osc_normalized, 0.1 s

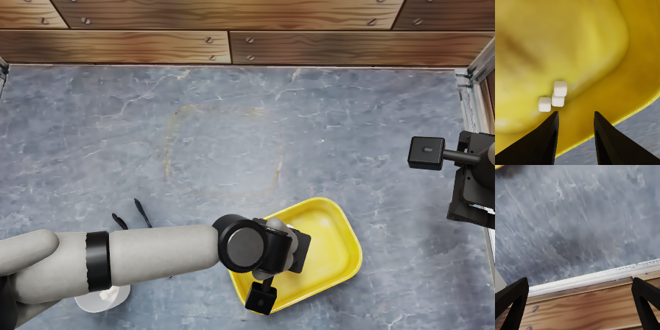R 423 -333 207, -1 0 -100, 96 -27 -1, 89. L 354 -41 78, 24 11 -96, 25 95 17, 30. Camera 254 -24 777, 33 4 -94, 4 -100 -3

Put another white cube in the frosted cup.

[0.000, 0.000, 0.000, 0.000, 0.000, 0.000, -0.98, 0.010, -0.006, -0.026, -0.002, -0.001, -0.004, 0.29]
